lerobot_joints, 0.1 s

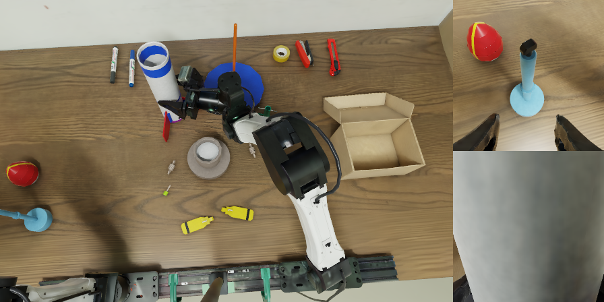R joints 25 137 81 56 -49 -2, 482 109 148, 27 96 -1, 96 -27 0, 69. L joints 85 95 74 -80 45 106, 136 497 178, 68 -20 -70, -27 -96 1, 36. Camera 54 -25 835, 34 -2 -94, -7 -100 0
{"right_j1.pos": 25.0, "right_j2.pos": 137.2, "right_j3.pos": 81.4, "right_j4.pos": 55.5, "right_j5.pos": -49.4, "right_j6.pos": -2.0, "right_grip.pos": 71, "left_j1.pos": 84.8, "left_j2.pos": 95.3, "left_j3.pos": 73.9, "left_j4.pos": -80.2, "left_j5.pos": 44.8, "left_j6.pos": 106.1, "left_grip.pos": 37}

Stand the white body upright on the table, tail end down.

{"right_j1.pos": 25.0, "right_j2.pos": 137.4, "right_j3.pos": 81.4, "right_j4.pos": 55.5, "right_j5.pos": -49.4, "right_j6.pos": -2.1, "right_grip.pos": 35, "left_j1.pos": 84.8, "left_j2.pos": 95.3, "left_j3.pos": 73.9, "left_j4.pos": -80.2, "left_j5.pos": 44.8, "left_j6.pos": 106.1, "left_grip.pos": 37}
